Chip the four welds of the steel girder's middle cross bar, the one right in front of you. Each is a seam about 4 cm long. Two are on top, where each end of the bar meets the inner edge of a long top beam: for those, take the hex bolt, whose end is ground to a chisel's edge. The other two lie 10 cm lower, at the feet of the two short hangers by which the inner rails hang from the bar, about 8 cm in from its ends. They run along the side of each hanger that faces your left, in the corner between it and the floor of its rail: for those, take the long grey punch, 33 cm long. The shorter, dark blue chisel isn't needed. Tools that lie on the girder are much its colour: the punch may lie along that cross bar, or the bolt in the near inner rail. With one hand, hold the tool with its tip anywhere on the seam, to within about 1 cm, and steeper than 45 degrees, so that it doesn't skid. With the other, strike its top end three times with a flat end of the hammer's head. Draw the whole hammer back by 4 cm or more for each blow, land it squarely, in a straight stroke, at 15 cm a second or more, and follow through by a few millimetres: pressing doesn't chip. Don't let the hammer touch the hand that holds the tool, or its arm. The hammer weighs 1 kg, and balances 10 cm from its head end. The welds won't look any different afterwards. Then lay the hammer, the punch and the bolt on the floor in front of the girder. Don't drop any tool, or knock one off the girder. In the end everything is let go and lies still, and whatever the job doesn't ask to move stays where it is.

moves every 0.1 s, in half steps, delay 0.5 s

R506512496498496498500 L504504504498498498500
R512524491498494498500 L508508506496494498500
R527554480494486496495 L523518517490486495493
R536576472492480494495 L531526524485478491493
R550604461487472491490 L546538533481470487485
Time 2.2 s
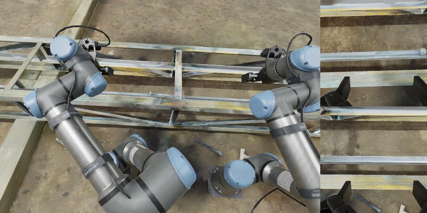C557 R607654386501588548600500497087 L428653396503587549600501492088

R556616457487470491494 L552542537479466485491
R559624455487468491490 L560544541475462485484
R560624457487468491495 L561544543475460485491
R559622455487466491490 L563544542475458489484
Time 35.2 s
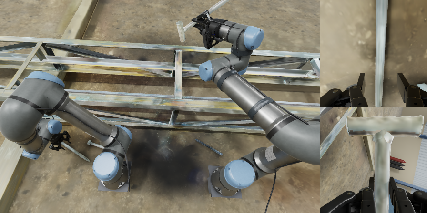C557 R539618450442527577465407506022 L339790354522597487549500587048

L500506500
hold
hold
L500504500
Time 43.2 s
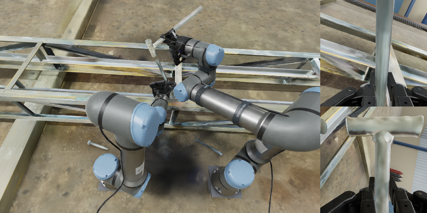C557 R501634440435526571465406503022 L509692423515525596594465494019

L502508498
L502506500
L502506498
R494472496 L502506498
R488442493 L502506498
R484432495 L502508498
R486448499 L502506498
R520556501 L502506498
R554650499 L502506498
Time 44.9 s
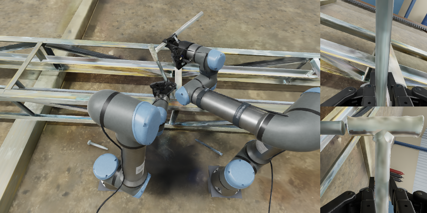C557 R503636439435526571466406502022 L509692423515525596594465494019

L502506498
L502506498
R492480500 L502506498
R484458501 L502506498
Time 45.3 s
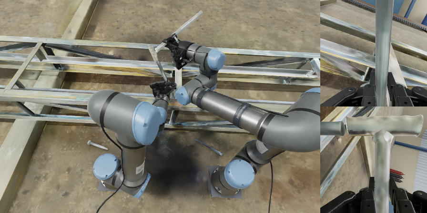C557 R504639439435527571465407503022 L509692423515525596594465494019

R486462501 L502506498
R496484502 L502506498
R500500502 L502506498
L502506498
L502506498
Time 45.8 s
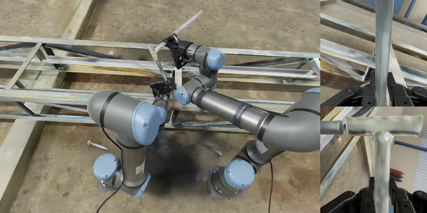C557 R503637439435527571464407503022 L509692423515525596594465494019

L502506498
L502506498
L502506498
R490474503 L502506498
R482446503 L502506498
R480436503 L502506498
R486448501 L502506498
R520550499 L502506498
R552642495 L502506498
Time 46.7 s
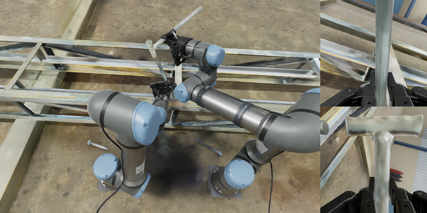C557 R502634439435527571464407503022 L509692423515525596594465494019

R534592498 L502506498
R488462501 L502506498
R464396502500500500476 L502506498
R476424499500500500477 L502506498
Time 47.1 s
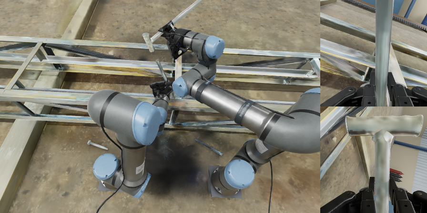C557 R499625440435527571465407503022 L509692423515525596594465494019

R512534497500500500478 L502506498
R544618495 L502506498
R538600498 L502506498
R504508500 L502506498
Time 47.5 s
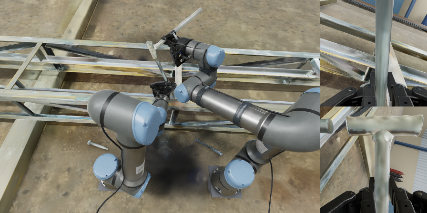C557 R502633440435527571464407503022 L509693423515525596594465494019

R500500500500500500476 L502506500
R500500500500500500477 L502506500
R498500500500500500478 L502506500
R490488501500500500477 L502506498
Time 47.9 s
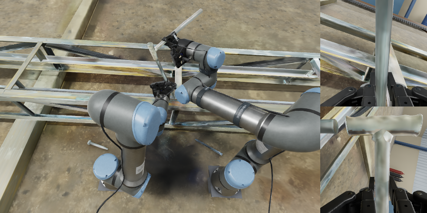C557 R504640439435527571465407503023 L509693423515525596594465494019

L502506498
L502506498
L502506500
L502506500
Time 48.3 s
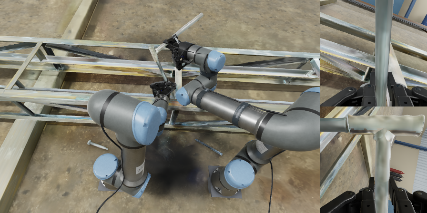C557 R504640440435527571465407503022 L509693423515525596594465494019

L502506498
R494478500 L502506498
R486458501 L502506498
R488460501 L502506500
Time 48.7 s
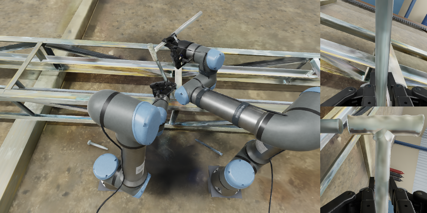C557 R504639440435527571465406503022 L509693423515525596594465494019

R494482500 L502506500
L502506498
L502506498
L502506498
L502506500
L502506500
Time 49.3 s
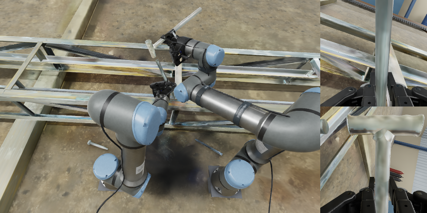C557 R502634440435527571465406503022 L509693423515525596594465494019

L502506498
R496486502 L498494502
R490474507 L494482506
R487462547496502506490 L489474545494502508490
R485460583493504510490 L487472579491502513490
R491472629491504513490 L487480621489500519490
R496482644492502508490 L490488637489500519490
R505496660 L495492651489500517490
R507498658500500498490 L497494648489500511490
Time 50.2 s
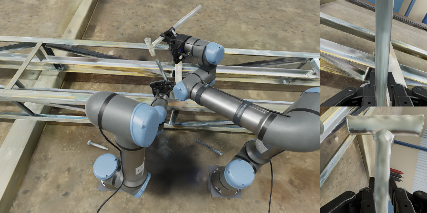C557 R501631441435526571465406503022 L508691424515526595594466494019

R511508658504498494490 L505496648490500501490
R513512658505498490490 L509500650493500490490
R514518645505496490490 L514502639501500484490
R514516635505496490490 L516504631509498479490
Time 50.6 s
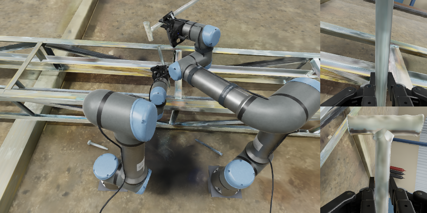C557 R499625464435526572472404508022 L506688446512534593597476496019

R517534595504496494490 L514510599517498483490
R522550567 L513514579519496485490
R520552527 L510520541514498493490
R515536513 L509520524508498496490
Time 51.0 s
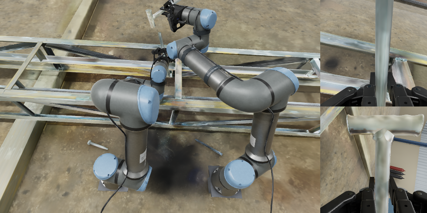C557 R501626493435526572468406506022 L507687473513539591597475497019

R506516500 L506512506
R504508500 L502504504
hold
hold
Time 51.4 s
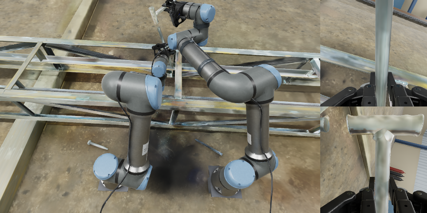C557 R504632509435527571464407503022 L510689491515529594594465496019

hold
hold
L504510500
L508520502
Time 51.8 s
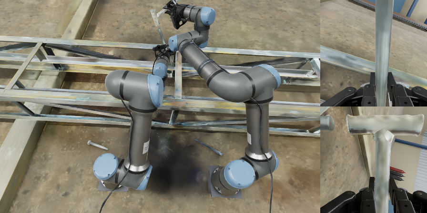C557 R505635510435527571464407503022 L511691493515527595593464495019

L510526499
L508520500
L506512500
L504512500
L504510498
L504510498
L504512498
